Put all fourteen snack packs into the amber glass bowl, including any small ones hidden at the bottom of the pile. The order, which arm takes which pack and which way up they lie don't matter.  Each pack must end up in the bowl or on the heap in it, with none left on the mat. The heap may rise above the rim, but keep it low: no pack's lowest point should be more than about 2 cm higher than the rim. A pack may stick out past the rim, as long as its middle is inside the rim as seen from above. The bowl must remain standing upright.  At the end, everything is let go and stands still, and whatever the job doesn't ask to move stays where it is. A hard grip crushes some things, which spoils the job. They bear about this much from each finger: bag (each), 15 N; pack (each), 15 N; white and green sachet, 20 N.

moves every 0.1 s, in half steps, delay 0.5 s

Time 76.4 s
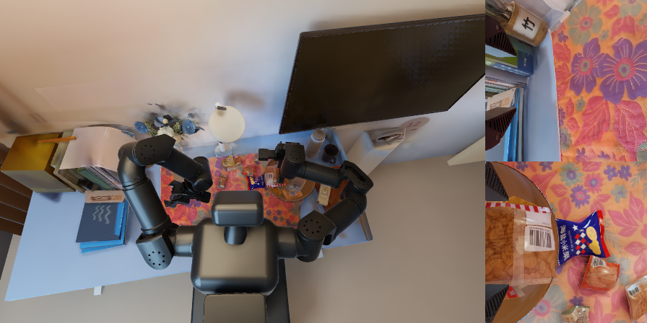C562 R542796387496600497505503600101e604728337 L408781355438572531478522405067e416666344

R358540473503482512500e422568533
R428522479499492508500e462534512
R484506496
hold
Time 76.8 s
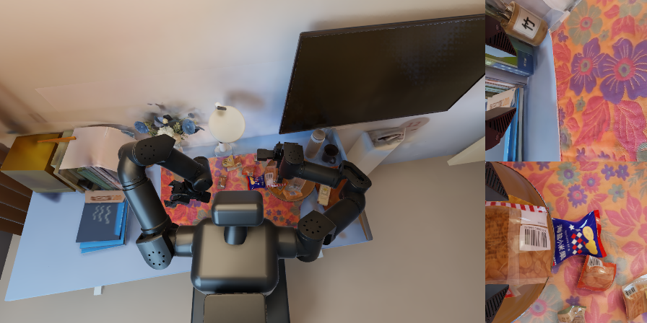C562 R537797387495600498503502600101e601730339 L408781355438572531478522405067e416666344

hold
hold
R502504504500500500495
R504510504500500500495
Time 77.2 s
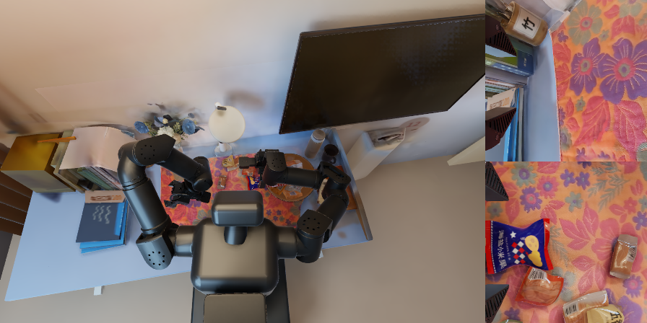C562 R516803384489599499493500600101e590740344 L408781355438572531478522405067e416666344

R505514505500500500495
R505514505
R502520504
R500524502
R498528498
R498528498
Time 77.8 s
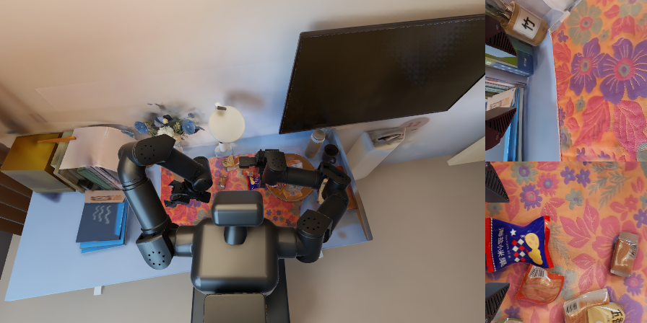C562 R517804385489599499493500600097e590740344 L408781355438572531478522405067e416666344

R498528498
R498528500
R498528500
R498528500
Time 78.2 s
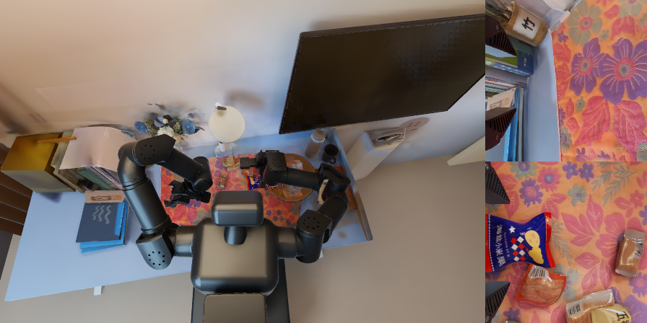C562 R517808386489599499493500600095e590742343 L408781355438572531478522405067e416666344

R498528498
R496528498
R496526498500500500495
R498526500500500500495
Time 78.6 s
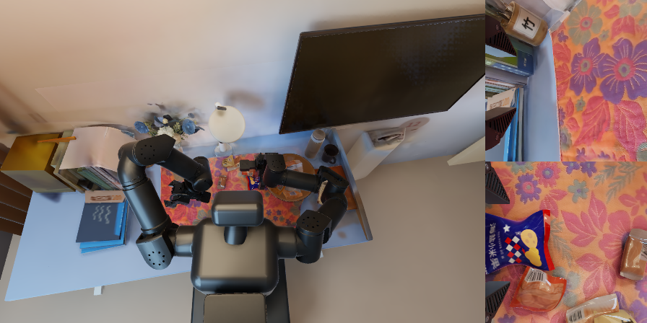C562 R517814386489599499493500600095e589745341 L408781355438572531478522405067e416666344

R498526500500500500495
R498526500
R498516498500500500494
R498506498500500500495
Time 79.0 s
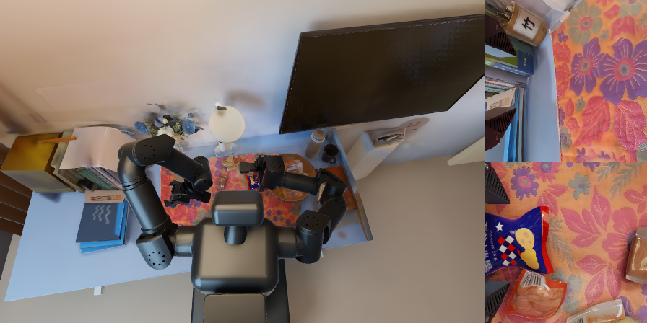C562 R517819385489599499493500600095e589748340 L408781355438572531478522405067e416666344

R498500500500500500494
R498500500500500500494
R500500500500500500494
R500500500500500500494
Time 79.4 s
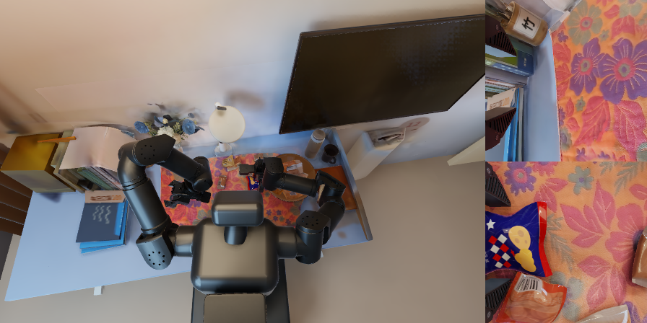C562 R517824385489599499493500600090e588750339 L408781355438572531478522405067e416666344

R500500500500500500494
R500500500500500500494
R500500500500500500494
R500500500500500500494
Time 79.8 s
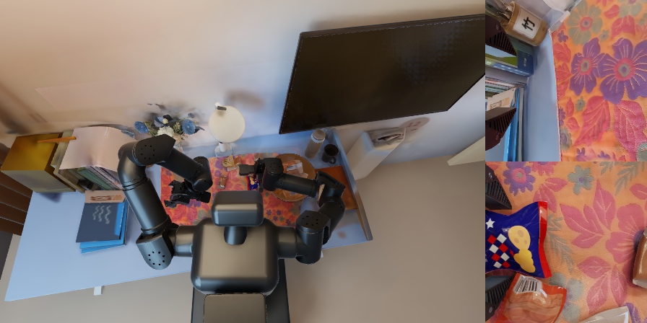C562 R516824385489599499493500600084e588751339 L408781355438572531478522405067e416666344

R500500500500500500495
R500500500500500500495
R488486499500500500507
R476474499
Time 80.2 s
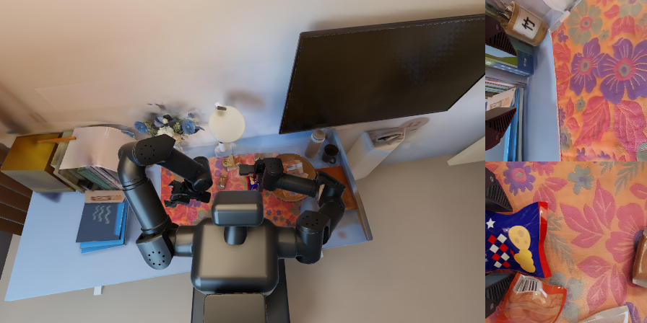C562 R516824386489599500493500600079e588750339 L408781355438572531478522405067e416666344

R450446500
R434428500
R438406499501486510500
R456396497498474518500
R472390501497474522500
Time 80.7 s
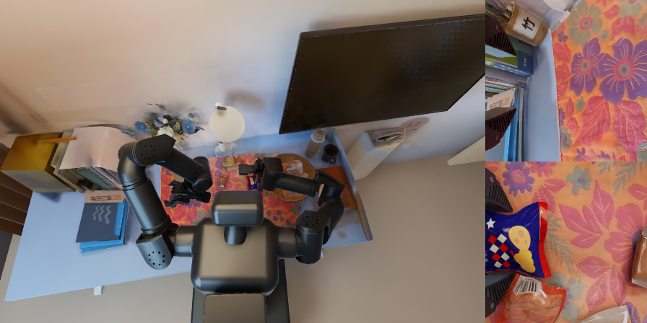C562 R515823385490599499494500600078e586750340 L408781355438572531478522405067e416666344

R470390499499474522500
R482434502501486512500
R495476505
hold
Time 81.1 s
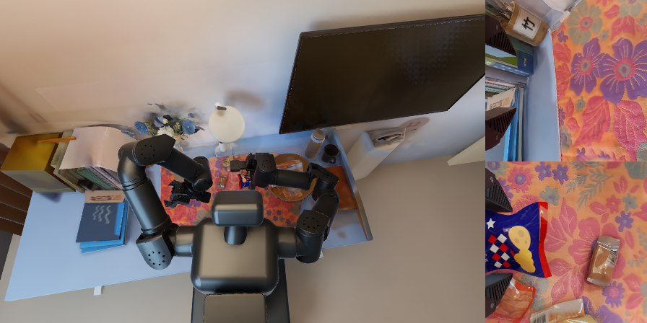C562 R504808383486599496487502599078e581745346 L408781355438572531478522405067e416666344

hold
hold
R514500504e508494497
R549506510501500492500e529478493
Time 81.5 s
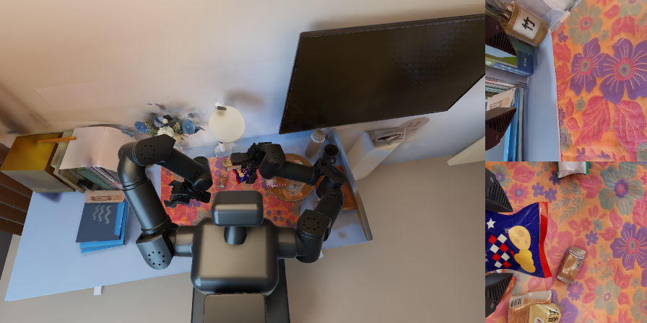C562 R500792383475597493473501596078e585740347 L408781355438572531478522405067e416666344

R598510522504502482500e554454486
R640508526503504476500e574436472
R674502524501508474500e588424456
R692494512499514476500e594418438
R693488498496518481500e592422420
R677484482495522489500e583432409
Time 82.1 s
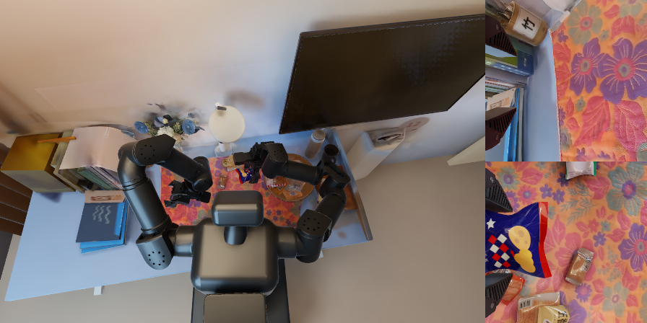C562 R506793384479597492474502596078e589737345 L408781355438572531478522405067e416666344

R654484472495522495500e570446403
R621486466496520500500e553462410
R584490470498516504500e537476426
R547494477498510504500e522488452
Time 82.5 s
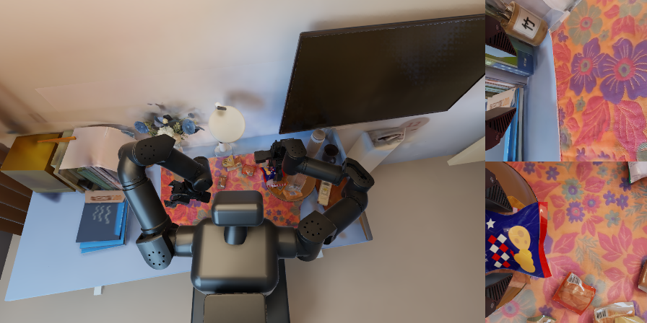C562 R540794386495600492480507598078e605723336 L408781355438572531478522405067e416666344

R519496492e508496481
R504498498
hold
hold
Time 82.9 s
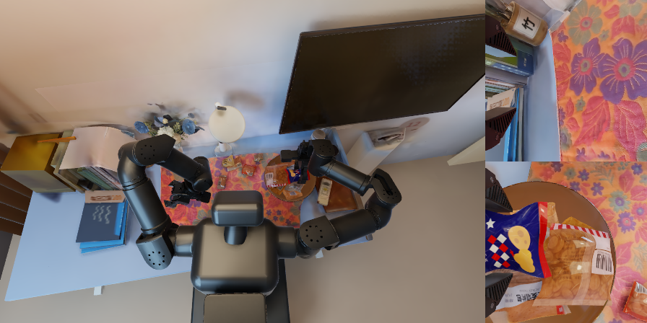C562 R568792381496599488494511599078e618714320 L408781355438572531478522405067e416666344

hold
R500512500
R500524500
R500530498
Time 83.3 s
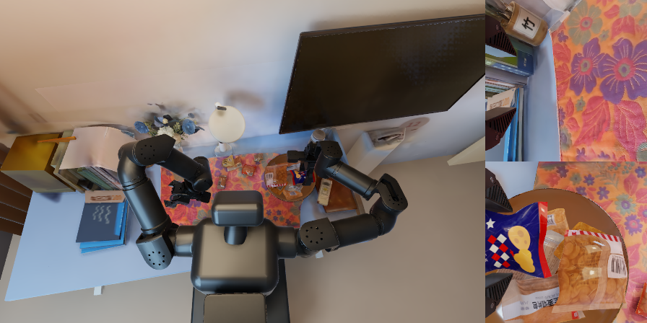C562 R572791379494599488497512599078e620712315 L408781355438572531478522405067e416666344

R498532496
R498532498
R498532496
R498532498
R498532498
R498532498
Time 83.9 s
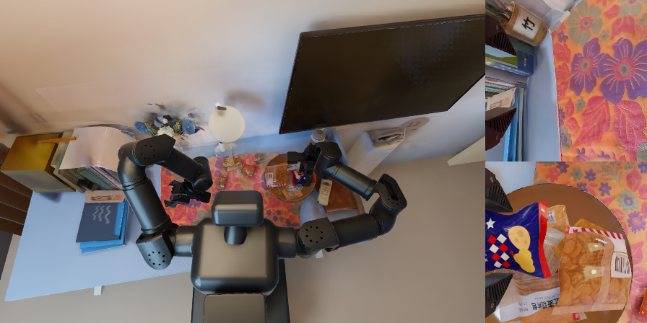C562 R572795379494599488498511599078e620713315 L408781355438572531478522405067e416666344

R498532496
R498532496
R498532496
R500518498500500500514
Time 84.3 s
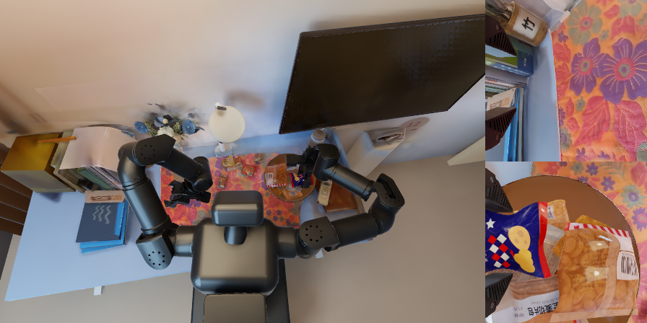C562 R572801379494599488498511599078e620714316 L408781355438572531478522405067e416666344

R500506498500500500513
R498496500500500500510
R498490500
R498454500
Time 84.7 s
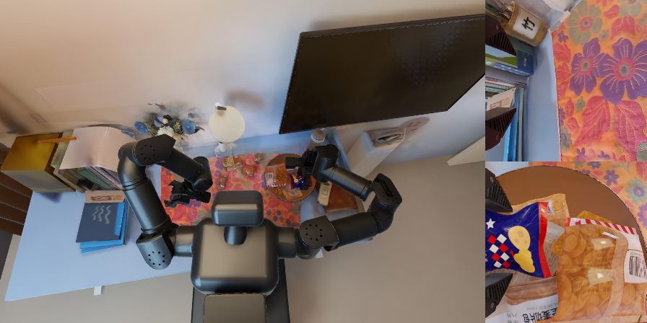C562 R572807379494599488498511599078e619716317 L408781355438572531478522405067e416666344

R500424500
R474412517500490498495
R449416526496480496495
R457450523500484496494
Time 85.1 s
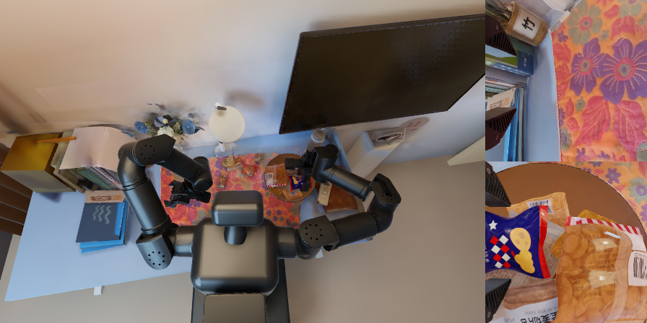C562 R572808378494599488498512599090e619716317 L408781355438572531478522405067e416666344

R486482514502494498494
hold
hold
hold
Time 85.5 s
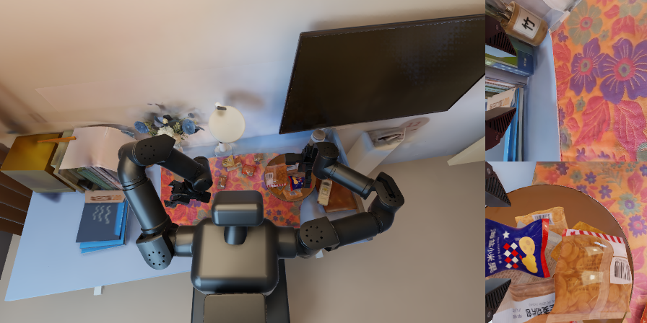C562 R569795378496599485494515599089e619713317 L408781355438572531478522405067e416666344

hold
hold
R489502507502494500500e497500506
R465508528508480499500e485500528
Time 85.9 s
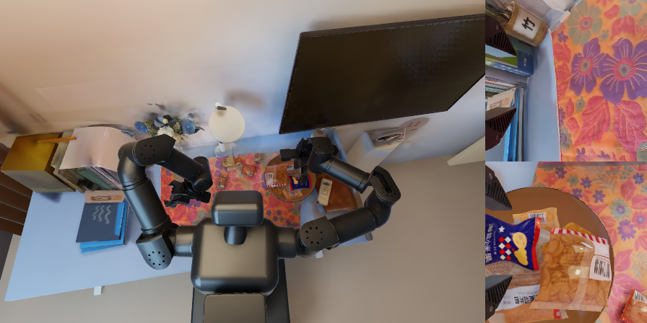C562 R566790381498599485489515598083e617712322 L408781355438572531478522405067e416666344

R431514552517462496500e467498555
R396518566521444492500e449494579
R367522569523428491500e429488592
R348524563525420491500e412482596
R341524548523416489500e403476591
R346524528522416486500e394472582
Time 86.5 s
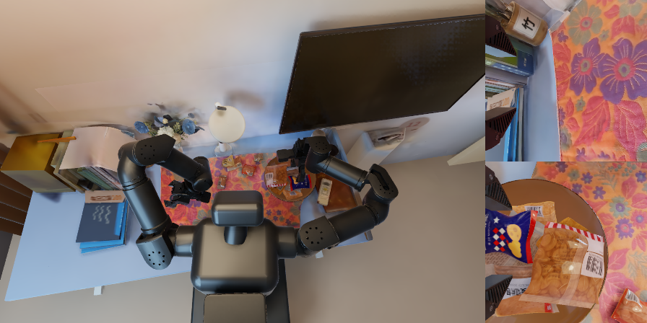C562 R561791385500599489479510597082e614712326 L408781355438572531478522405067e416666344

R360526510518422486500e396472566
R388526497514432486500e408474550
R420522493510448487500e426480534
R455514493505470491500e454486519
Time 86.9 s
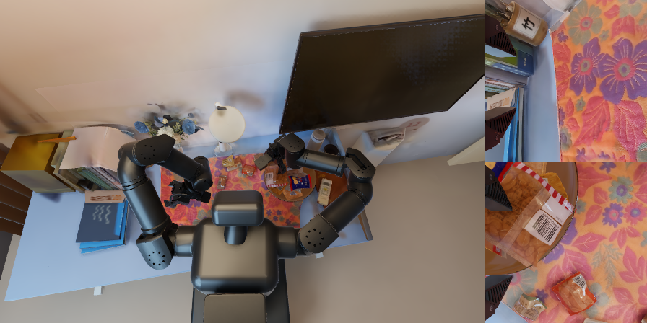C562 R534796399506599509434497575082e600710343 L408781355438572531478522405067e416666344

R482506498502488496500e481494508
hold
hold
hold
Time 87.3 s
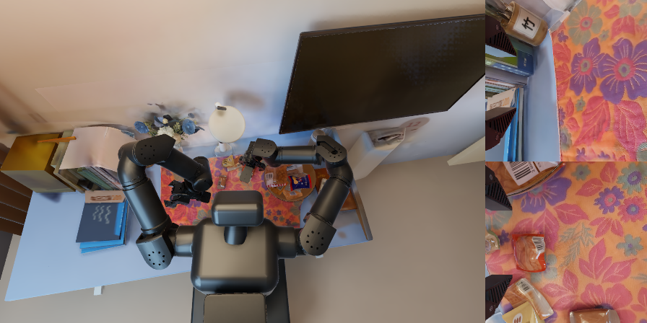C562 R507801400506597525405498531082e582705356 L408781355438572531478522405067e416666344

hold
R502510502
R504520504500502500500
R506528503
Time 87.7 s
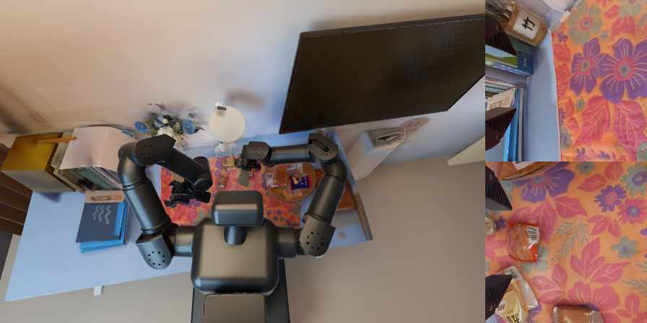C562 R503802400506596527402500522082e577704358 L408781355438572531478522405067e416666344

R504528500
R502528500500502500500
R502528502
R502530500498502500500
R504530500
R502528500500502500500
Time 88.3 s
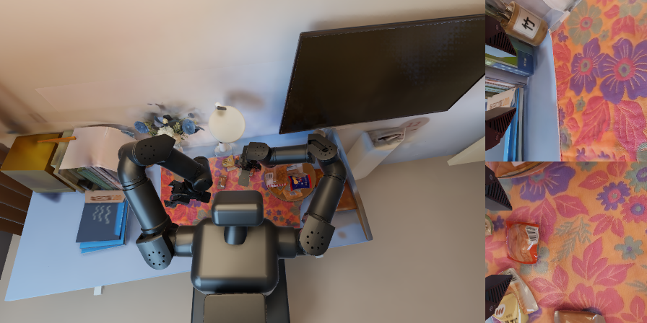C562 R504805401506596527403500523082e576705358 L408781355438572531478522405067e416666344

R502528500
R502530500500502500500
R504530502
R502528500498502500495
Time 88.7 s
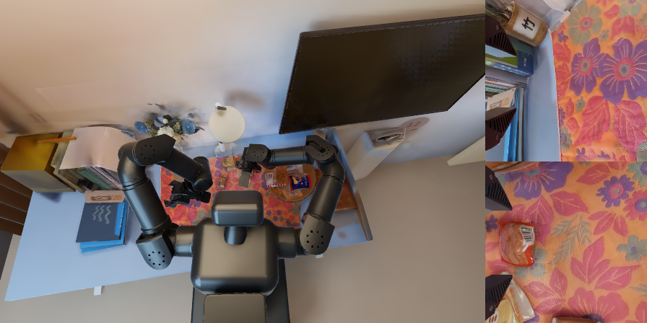C562 R504810402507596527403500524082e575708359 L408781355438572531478522405067e416666344

R500528500498502500495
R500528500498500500494
R500528500500500500495
R500516500500500500494
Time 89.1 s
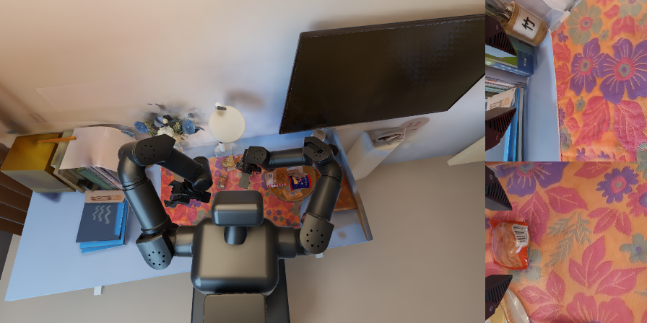C562 R505815402507596527403500525082e574711359 L408781355438572531478522405067e416666344

R500508496498500500494
R500502498500500500494
R498502498500500500494
R498502498500500500494
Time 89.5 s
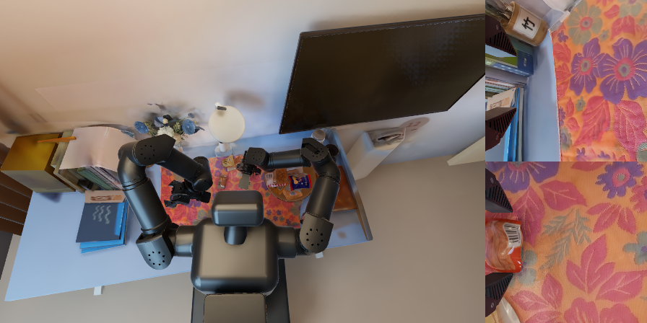C562 R505820403507596527403500526077e573713359 L408781355438572531478522405067e416666344

R498502498500500500494
R498502498500500500494
R498500498500500500494
R500500498500500500494
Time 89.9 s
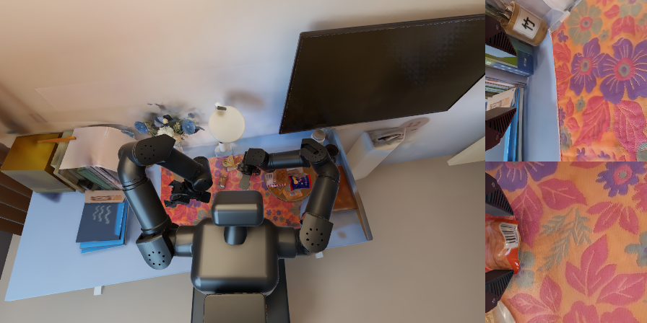C562 R505822403507596527403500526070e572714359 L408781355438572531478522405067e416666344

R500500500500500500494
R500500500500500500494
R500500500500500500494
R500500500500500500494
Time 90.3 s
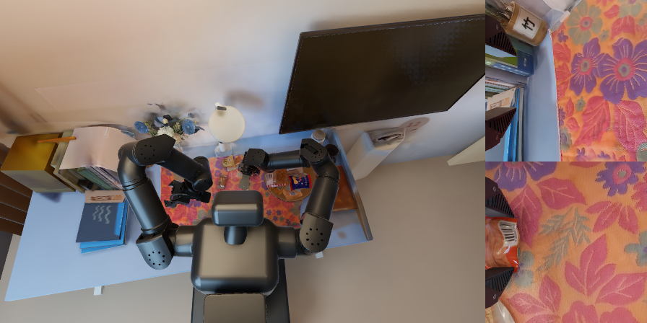C562 R505822403507596527403500526063e572714359 L408781355438572531478522405067e416666344

R500500500500500500494
R500500500500500500495
R500500500500500500495
R500488500500500500507
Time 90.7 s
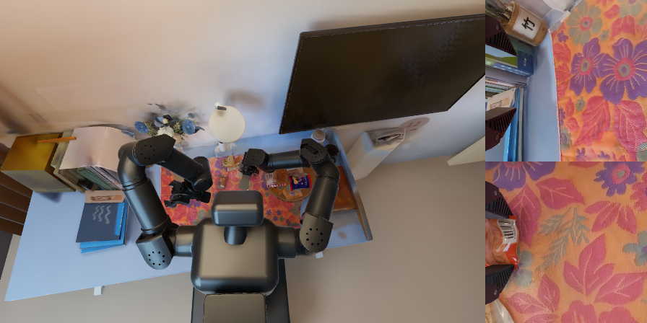C562 R505822403507596527403500526056e572714359 L408781355438572531478522405067e416666344

R500478500
R500454502
R500436504
R515416510491500509500
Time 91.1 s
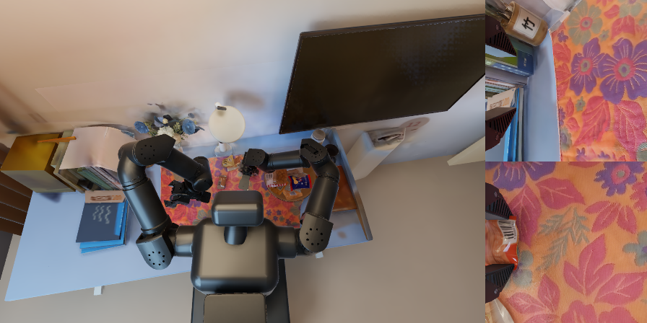C562 R505822403507596527403500526055e572714359 L408781355438572531478522405067e416666344

R531404514482502516500
R545394529480506520500
R543394527480506520500
R527436523491506511500
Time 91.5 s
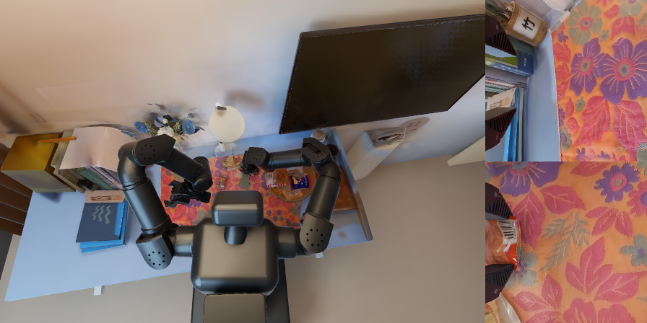C562 R506817402508596526403501526055e575711359 L408781355438572531478522405067e416666344

R510476515
R500498500
hold
hold
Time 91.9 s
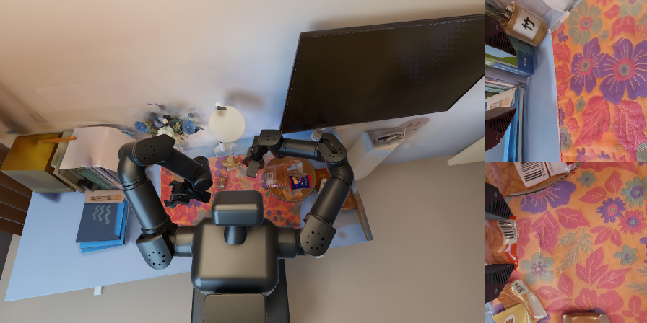C562 R512799403498599512404495527055e583704355 L408781355438572531478522405067e416666344

hold
R561502513495512493500e517500490
R698510527486544478500e557500464
R804512519478568467500e588500440
R703506506486546480500e557500458
R620502492491528489500e534502472
R553498492495512495500e514500487
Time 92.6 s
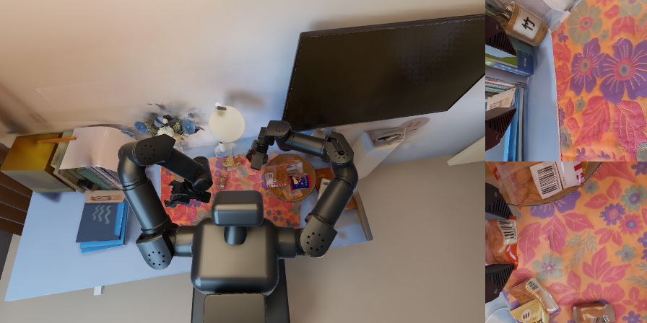C562 R516794405496600509405493530055e588702352 L408781355438572531478522405067e416666344

R530502500498508498500
hold
hold
hold
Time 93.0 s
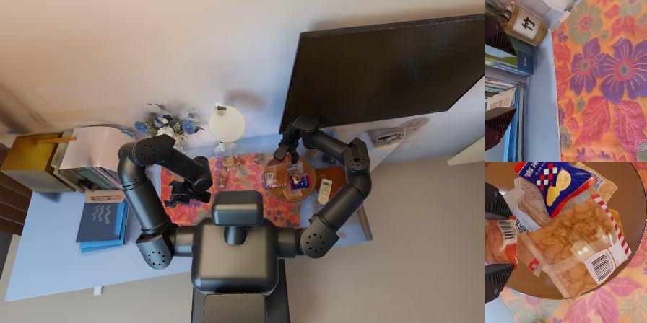C562 R557795407513599496420512558055e598702345 L408781355438572531478522405067e416666344

hold
R498510500
R500520500
R502528498
R502528498
R502528498
R502528498
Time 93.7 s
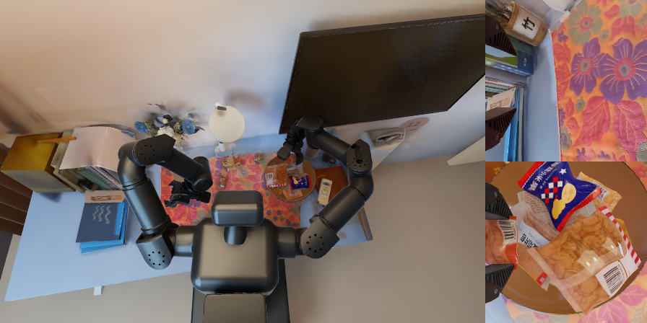C562 R562796407514599494423514562055e600702344 L408781355438572531478522405067e416666344

R502530498
R502528498
R502518498498500500514
R502506500498500500513
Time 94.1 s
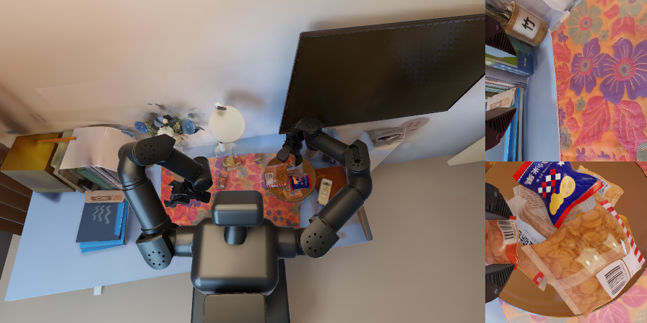C562 R562800407514599495423514562055e599704344 L408781355438572531478522405067e416666344

R502496500500500500510
R502490500
R502456500
R502424500
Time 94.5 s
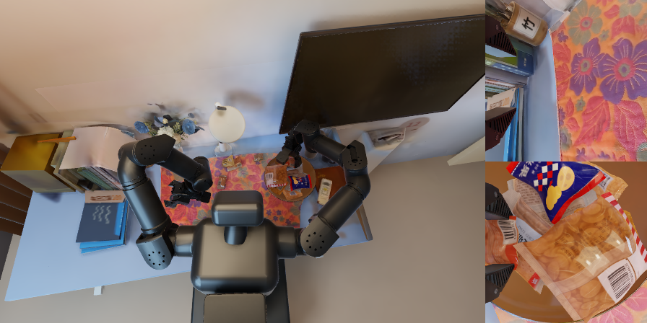C562 R562805407514599494423514562056e598705345 L408781355438572531478522405067e416666344

R528406503502504516510
R556406503502508532510
R554444504501510522508
R521480507501504506500
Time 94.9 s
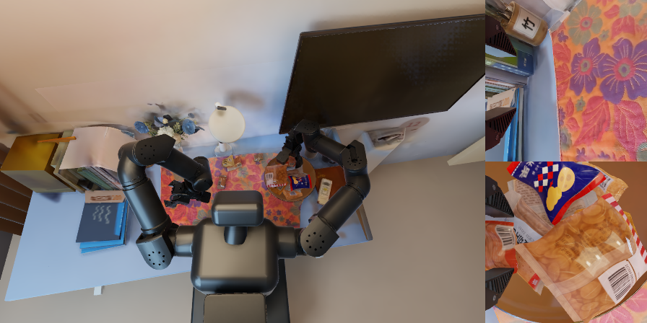C562 R563804406514599494423515561067e599705344 L408781355438572531478522405067e416666344

hold
hold
hold
hold
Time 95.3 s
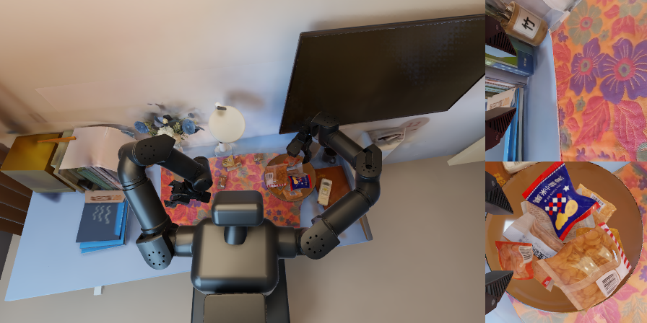C562 R569788406501600493423505564074e605701338 L408781355438572531478522405067e416666344

R483504504500502504500e498502504
R438514515498508516500e484510518
R378528526497516530500e465520538
R325540534491524541500e447534554
R289550534486530549500e430552562
R269558531482538552500e420566561
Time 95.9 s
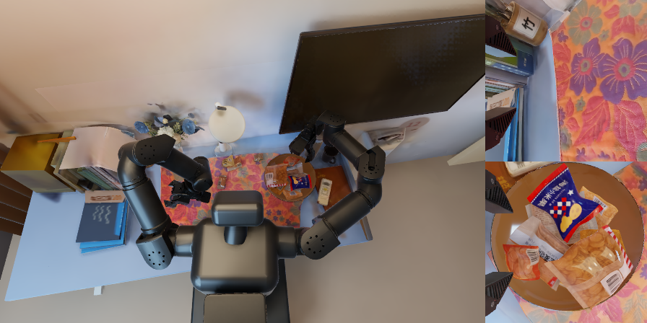C562 R569786407499600493423504564076e605702338 L408781355438572531478522405067e416666344

R266564521474542551500e413578554
R280566508468544547500e408586544
R303566497467544538500e414584528
R338564487468538531500e426576515
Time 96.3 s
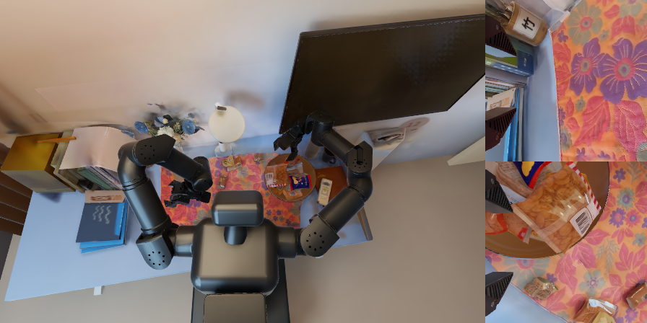C562 R541791413474596492435488575076e598707345 L408781355438572531478522405067e416666344

R379552482473530521500e441560507
R431536486482518512500e464538502
R473514493493506505500e486516500
R496504502
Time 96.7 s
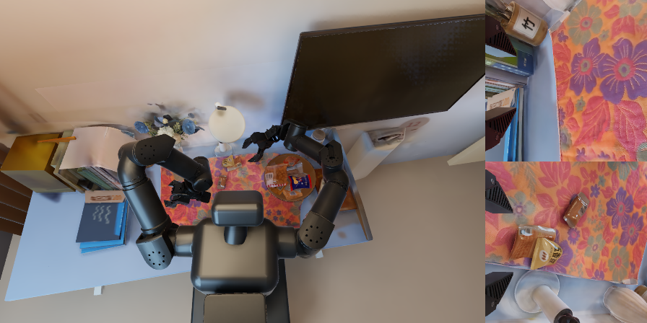C562 R495802418439579491467485593076e582720355 L408781355438572531478522405067e416666344

hold
hold
hold
hold
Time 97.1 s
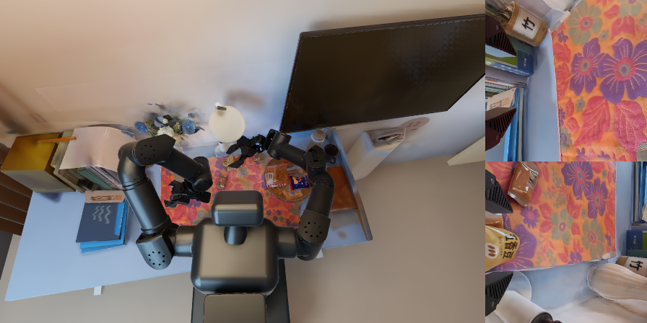C562 R474810415427568491485497599076e571731357 L408781355438572531478522405067e416666344

R496510502
R492518503498502502500
R488524503
R488524503
R488522499498500502496
R488524497
R490526497
